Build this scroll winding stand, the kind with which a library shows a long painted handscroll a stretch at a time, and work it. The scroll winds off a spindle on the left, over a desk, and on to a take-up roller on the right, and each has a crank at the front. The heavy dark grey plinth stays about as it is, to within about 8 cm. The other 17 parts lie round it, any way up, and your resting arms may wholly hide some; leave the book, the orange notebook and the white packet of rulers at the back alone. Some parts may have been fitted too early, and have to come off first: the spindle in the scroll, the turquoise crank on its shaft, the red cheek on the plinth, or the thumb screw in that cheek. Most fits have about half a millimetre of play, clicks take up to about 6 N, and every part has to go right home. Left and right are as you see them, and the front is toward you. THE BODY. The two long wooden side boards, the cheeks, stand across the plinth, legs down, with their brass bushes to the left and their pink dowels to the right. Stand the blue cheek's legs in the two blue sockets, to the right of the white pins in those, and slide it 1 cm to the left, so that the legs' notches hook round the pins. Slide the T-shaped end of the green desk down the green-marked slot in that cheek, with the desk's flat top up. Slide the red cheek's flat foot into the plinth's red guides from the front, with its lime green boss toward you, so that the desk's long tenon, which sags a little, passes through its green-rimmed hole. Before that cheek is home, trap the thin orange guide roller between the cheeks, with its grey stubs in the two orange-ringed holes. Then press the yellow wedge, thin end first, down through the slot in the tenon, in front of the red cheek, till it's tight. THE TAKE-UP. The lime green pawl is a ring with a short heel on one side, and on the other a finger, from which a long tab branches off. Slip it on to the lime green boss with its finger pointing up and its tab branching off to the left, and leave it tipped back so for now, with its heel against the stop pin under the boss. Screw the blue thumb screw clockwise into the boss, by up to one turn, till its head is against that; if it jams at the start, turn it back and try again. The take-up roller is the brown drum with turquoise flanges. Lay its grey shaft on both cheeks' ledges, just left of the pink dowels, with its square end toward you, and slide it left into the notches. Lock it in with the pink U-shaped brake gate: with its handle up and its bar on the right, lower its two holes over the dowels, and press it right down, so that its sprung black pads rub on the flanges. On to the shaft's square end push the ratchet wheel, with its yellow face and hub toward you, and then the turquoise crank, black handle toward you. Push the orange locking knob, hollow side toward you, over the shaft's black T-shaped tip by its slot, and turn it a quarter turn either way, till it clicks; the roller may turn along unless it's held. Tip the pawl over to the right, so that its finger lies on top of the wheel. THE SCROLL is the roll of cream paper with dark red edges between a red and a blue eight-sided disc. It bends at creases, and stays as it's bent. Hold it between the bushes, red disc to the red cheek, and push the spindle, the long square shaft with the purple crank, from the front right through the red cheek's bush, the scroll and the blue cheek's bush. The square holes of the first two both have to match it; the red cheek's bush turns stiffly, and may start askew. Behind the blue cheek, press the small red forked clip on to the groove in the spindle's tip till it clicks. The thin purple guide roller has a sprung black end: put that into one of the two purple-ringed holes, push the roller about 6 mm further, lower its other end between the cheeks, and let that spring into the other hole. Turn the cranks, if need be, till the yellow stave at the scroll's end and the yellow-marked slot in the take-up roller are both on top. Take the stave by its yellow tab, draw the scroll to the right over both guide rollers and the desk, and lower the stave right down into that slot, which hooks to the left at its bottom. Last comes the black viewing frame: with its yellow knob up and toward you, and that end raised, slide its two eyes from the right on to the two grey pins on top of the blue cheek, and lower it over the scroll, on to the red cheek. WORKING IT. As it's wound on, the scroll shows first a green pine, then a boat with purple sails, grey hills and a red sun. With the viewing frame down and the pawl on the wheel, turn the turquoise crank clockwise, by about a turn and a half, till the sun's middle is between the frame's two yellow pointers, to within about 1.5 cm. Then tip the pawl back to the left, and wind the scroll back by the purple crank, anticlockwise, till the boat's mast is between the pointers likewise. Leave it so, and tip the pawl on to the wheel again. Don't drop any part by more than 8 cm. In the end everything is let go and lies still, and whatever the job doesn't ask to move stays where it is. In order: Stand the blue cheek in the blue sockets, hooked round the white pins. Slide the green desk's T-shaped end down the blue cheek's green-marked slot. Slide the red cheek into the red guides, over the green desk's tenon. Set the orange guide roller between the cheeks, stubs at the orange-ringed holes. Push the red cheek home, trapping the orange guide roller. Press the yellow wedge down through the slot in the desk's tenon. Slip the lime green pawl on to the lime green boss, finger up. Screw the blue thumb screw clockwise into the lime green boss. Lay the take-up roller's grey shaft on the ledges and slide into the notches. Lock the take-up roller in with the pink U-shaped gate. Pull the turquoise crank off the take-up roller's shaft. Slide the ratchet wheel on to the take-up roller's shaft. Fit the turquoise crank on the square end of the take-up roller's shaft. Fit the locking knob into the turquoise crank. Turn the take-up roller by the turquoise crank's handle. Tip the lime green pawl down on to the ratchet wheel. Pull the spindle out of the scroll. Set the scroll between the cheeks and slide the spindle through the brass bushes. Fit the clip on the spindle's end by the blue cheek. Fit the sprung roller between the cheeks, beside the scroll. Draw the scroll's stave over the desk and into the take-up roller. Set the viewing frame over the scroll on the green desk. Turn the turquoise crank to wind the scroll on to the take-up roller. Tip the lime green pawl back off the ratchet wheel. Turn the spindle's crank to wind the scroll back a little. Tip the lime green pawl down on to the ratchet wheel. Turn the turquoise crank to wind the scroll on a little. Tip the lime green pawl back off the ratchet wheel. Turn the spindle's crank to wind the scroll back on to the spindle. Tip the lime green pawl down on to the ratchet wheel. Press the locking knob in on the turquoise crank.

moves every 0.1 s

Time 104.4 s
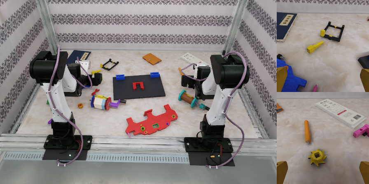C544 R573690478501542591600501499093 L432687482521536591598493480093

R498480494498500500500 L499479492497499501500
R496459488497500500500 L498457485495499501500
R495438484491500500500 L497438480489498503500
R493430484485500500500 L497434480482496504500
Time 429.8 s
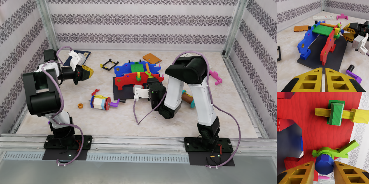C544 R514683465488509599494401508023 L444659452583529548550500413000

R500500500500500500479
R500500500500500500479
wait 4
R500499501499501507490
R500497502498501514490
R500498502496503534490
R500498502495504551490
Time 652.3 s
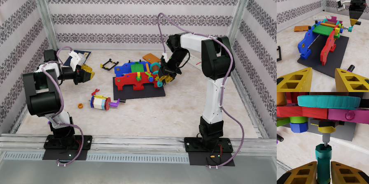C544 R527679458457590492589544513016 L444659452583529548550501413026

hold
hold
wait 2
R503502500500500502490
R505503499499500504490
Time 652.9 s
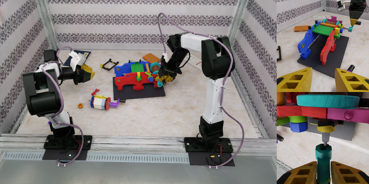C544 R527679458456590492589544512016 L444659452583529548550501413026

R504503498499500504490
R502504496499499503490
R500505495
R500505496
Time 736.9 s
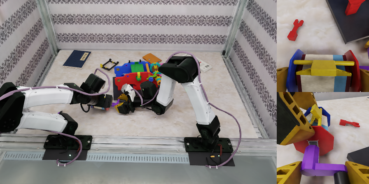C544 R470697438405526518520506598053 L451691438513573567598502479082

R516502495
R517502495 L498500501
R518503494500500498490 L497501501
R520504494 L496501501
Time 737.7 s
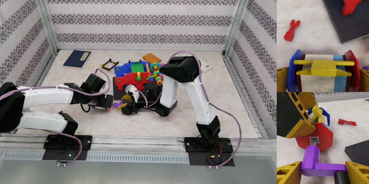C544 R474697436405524519521505598053 L452691438516573567597500477082

R517504496499498495490 L495501501
R518504496499498496490 L495501501
R520505495499497496490 L494501501
R522505495499497497490 L494501501
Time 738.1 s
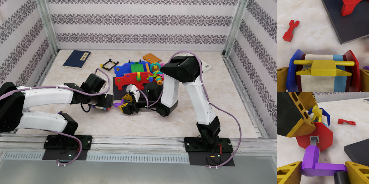C544 R475696437405523519520506598053 L452691438517573567597498478082

R500500500500500500490 L494501501500498503490
R500500500 L493502501500498504490
R501502500 L492502501500498504490
R502502501 L492502501500499504490
R502502501 L492501501500499504490
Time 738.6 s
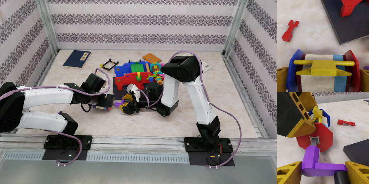C544 R476696437404523518520506598053 L452691438517572567597498478082

R502502501 L496501500500499502514
R503502500 L500500500500500500505
R503502500 L501499500
R502502499 L504500499
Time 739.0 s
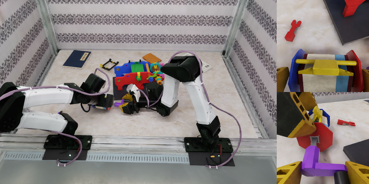C544 R476696437404523519520506598053 L451691438515573567598499479087

R502502499 L504500499
R502502499 L504499499
R502502499 L505499499
R501502498 L505499499500502498500
R502502498 L505499499500502498500
R502502499 L505499499500502498500
R502501499 L505500499
R501501498 L505500499
R501502499 L505499499
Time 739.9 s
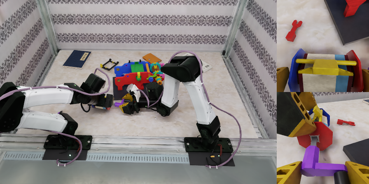C544 R476696437405523519521506598053 L451691438514572567598500479087

L504499499
L504499499
L503500499
L503500499
L503500499
L503500499
L503500499
L502500500
L502499500
L502499500
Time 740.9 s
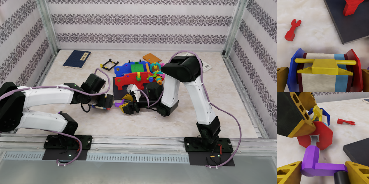C544 R476696437405524519521506598053 L451691438515573567598500479087

hold
hold
hold
hold
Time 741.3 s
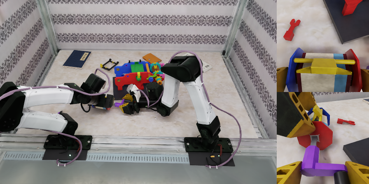C544 R476696437405524519521506598053 L452691438515573567598499478087

R499498500501499499490
R497495501502498498490
R496493501502498497490
R498494500502498498490
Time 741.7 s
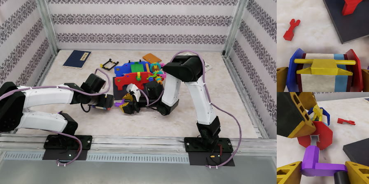C544 R476696436405526518520504598053 L452691438516573566598499478087

R500495500503498499490
R502496500504499500490
R505495499505498500490
R506495499506499500490
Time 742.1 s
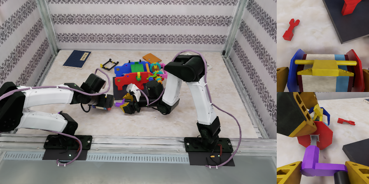C544 R477695436406527518519501598053 L452691437516573566598498478087

R508495499505499500490
R508495499504499501490
R509495499503499501490 L499499501
R507495499502499501490 L499499501
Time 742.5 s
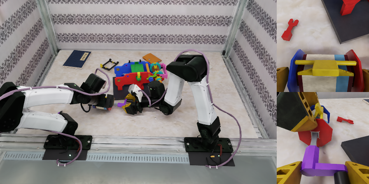C544 R480695436406528519519499598053 L452691437517573566597498477087

R507495499501499502490 L498499501
R507494499500499503490 L498500501
R509494498499499503490 L498500501
R508494498498499503490 L498500501
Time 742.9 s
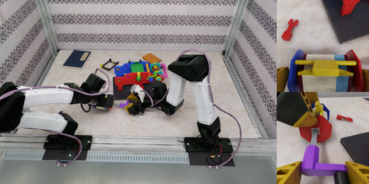C544 R482696435406529519520499598053 L452691437517573566597498478087

R507493499498499504490 L498500501
R507492499498499504490
R508492498497499504490
R507491498497500504490
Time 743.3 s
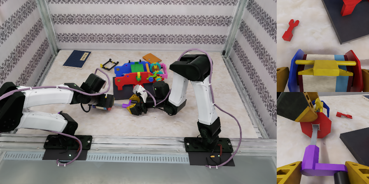C544 R485696435406530518520501598053 L452691438516573567597498478087

R506490498499499504490
R507490498500499504490
R508490498501499504490
R507490498502499504490
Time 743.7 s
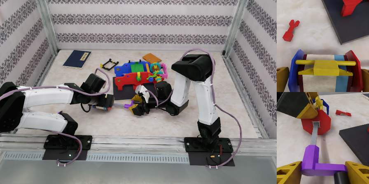C544 R488696434407530519520502598053 L452691438516573567598498478087

R504489499502498504490
R504488499504498504490
R505488499505498504490
R506487499506498504490
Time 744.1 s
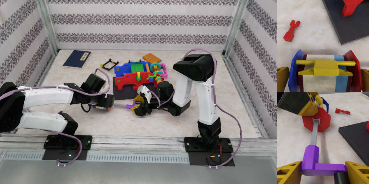C544 R490696433407531519521502598053 L452691438516572567598499478087

R506487499507498504490
R502486500507497504490
R502486500506497505490
R503486499505497505490
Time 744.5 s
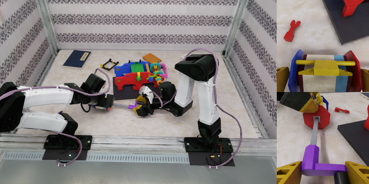C544 R493696433407531519520500598053 L452691438516572567598499478087

R505486498504498505490
R505485498504498505490
R505485499504498505490
R504485499503498506490
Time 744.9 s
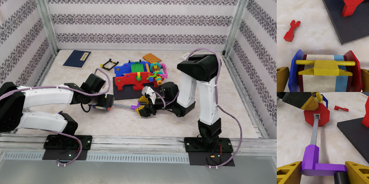C544 R496696432407532519521501598053 L452691438516572567598499478087

R504485499503497506490
R504485499503497506490
R501483500503497506490
R500480500505497507490
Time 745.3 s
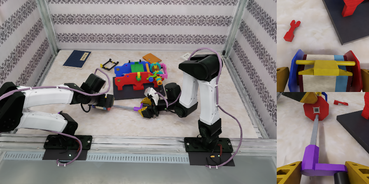C544 R499698431408534519522504597053 L452691438516572567598499478087

R499477501507497508490
R501477500507497508490
R500477501507497508490
R500475501508496509490
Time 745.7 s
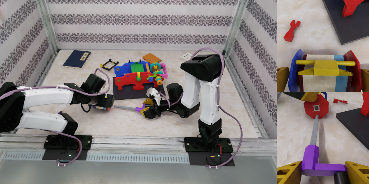C544 R502698431408535519523506597053 L452691438516572567598499478087

R500475501508496509490
R501476501508496508490
R498475502509496508490
R495476502509496508490
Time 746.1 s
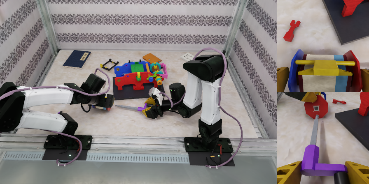C544 R504697431408534519523505597053 L452691438516572567598499478087

R493478502508496508490
R494480502507496507490
R493479502508496508490
R493480503508496507490
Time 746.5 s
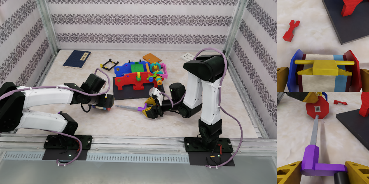C544 R504697430407533518521505598053 L452691438516573567598499478087

R493480503508497507490
R494482505507498506490
R495483506507499506490
R496487505505500504490
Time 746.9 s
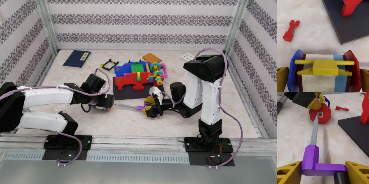C544 R503694430406529517519502598053 L452691438516573567598499478087

R497491505504500503490
R498495504
R499498502
hold
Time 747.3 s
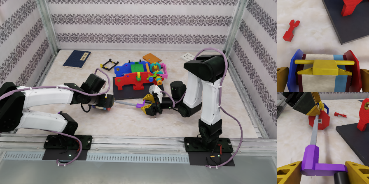C544 R502692431405526518518499598053 L452691438516573567598499478087

R500502500
R500502500
R501502500
R501502500
R500502500
R500502500
R501502500
R501502500
R500502500
R500502500
R500502500
L500500500500500500460
L500500500500500500460
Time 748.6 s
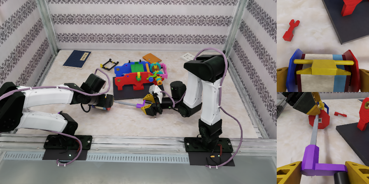C544 R502692431405526518518500598053 L452691438516573567598499478082

L500500500500500500460
L500500500500500500460
L500500500500500500460
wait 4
L497488501
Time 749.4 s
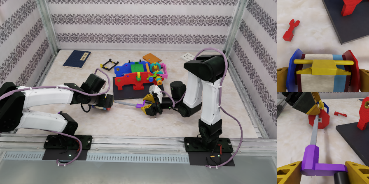C544 R502692431405526518518500598053 L452691438516573567598499478082

L494476501
L492466505500501500490
L494457510502503499490
L499462517502512499490
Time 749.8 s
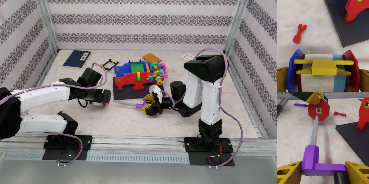C544 R502692431405526518519500598053 L449684439516574566598497480082

L503470520501521500490
L508477524501527500490
L515477526501533499490
R501487500 L521476529503536498490
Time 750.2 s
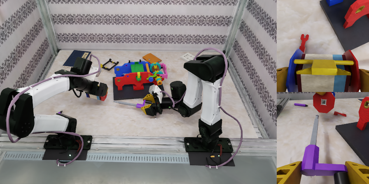C544 R502692431405526518519500598053 L446680445525577558594496465082

R503474499500502500490 L522472531505537496490
R498463498500508500490 L522470531507537495490
R494464496498514499490 L521468531507537494490
R491483495493519497490 L520471530506536495490
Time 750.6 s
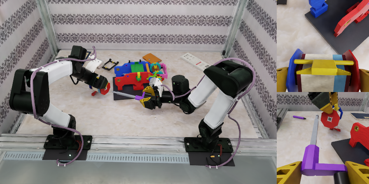C544 R500677429405520525524494597053 L449676455542577547580493440082

R491496498490524496490 L518475527505536495490
R493503505490528495490 L516477525504535495490
R494500509493531496490 L514478523503534495490
R495494512496532498490 L514479522502534495490
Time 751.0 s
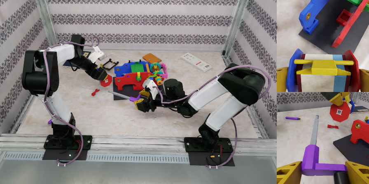C544 R495676425412527540541498591053 L452671466555577533560492420082

R496492513498533500490 L513479520502534494490
R496493513498535501490 L512481518500533494490
R496494512499536501490 L510483515499532494490
R496499512498537500490 L510484512498531494490
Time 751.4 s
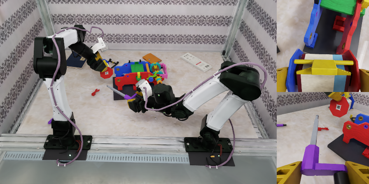C544 R490673424425527560562499578053 L454666477563576518534493406082

R498502511499537500490 L509485510497530493490
R499505510499537500490 L507489500496522493490
R500508508500537500490 L505493491495514493490
R500512506500536500490 L504496484494508494490
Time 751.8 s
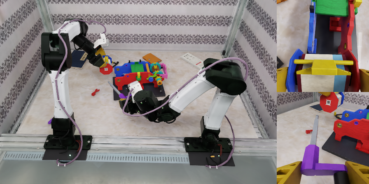C544 R484673424446528579582500557053 L455665480565576505515493401082

R502515504500536499490 L504495488495505494490
R504518503501533498490 L504494494497503494490
R507521502501530497490 L504494496497502494490
R512525502502525496490 L503495498498501494490
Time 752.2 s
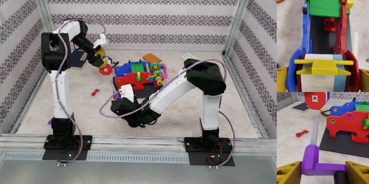C544 R478676424468530590595504532053 L455663478567574501512491401082

R515527502503521495490 L502498498498501496490
R516525501503516494490 L501500499498500497490
R514521500504513494490
R513514500504510495490
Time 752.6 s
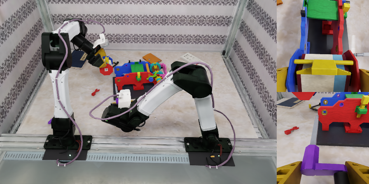C544 R479682424481532593598503519053 L456663478570572499511488401082

R512509503505507495490
R511507506505505495490
R510506508505504494490
R509507511505504494490
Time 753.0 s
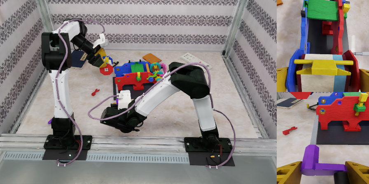C544 R479683425483531593599505516053 L456663478570572499511488401082

R508508511505503494490
R508508509505503494490
R509508506504502493490
R510509503504502492490
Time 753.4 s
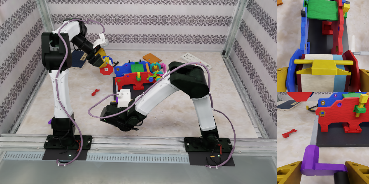C544 R478683426483531594599506515053 L456663478570572499511488401082

R510510503504502492490
R511510503504502492490
R510509503504502493490
R508505503503502495490
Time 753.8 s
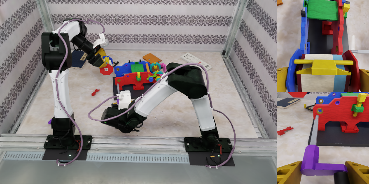C544 R480685427486529595599500515053 L456663478570572499511488401082

R504500502502502498490
R502499501
hold
hold
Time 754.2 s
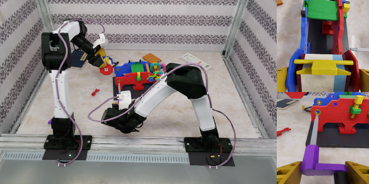C544 R481685427487528595599499514053 L456663478570572499511488401082

hold
hold
hold
hold
